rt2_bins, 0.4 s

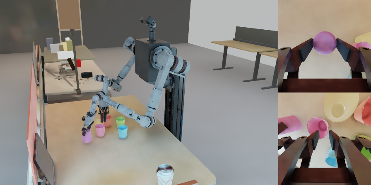R 447 4 118, 16 21 -97, -77 -59 -25, 27. L 596 108 103, 20 -37 -91, -67 -73 15, 58. Base. Head 0 50. Camera 807 1665 956, -34 -87 -34, -93 37 0

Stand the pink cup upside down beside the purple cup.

0 126 125 125 112 135 120 163 131 127 125 139 124 124 202 128 128 128 128 128
